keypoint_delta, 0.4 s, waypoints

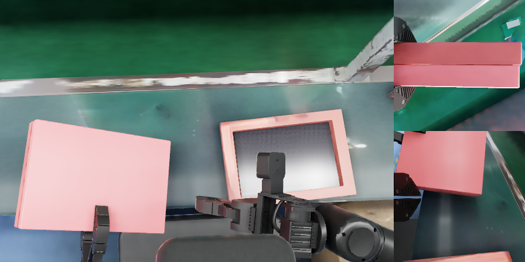R 10 909 15, -66 74 16, 75 65 7, 4. L -214 903 0, 6 2 100, 53 -84 -2, 51. Camera 1034, 0 98 19, 100 0 0

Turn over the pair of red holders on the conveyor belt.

R500500500497497500504503500 L498446512511533499487468501
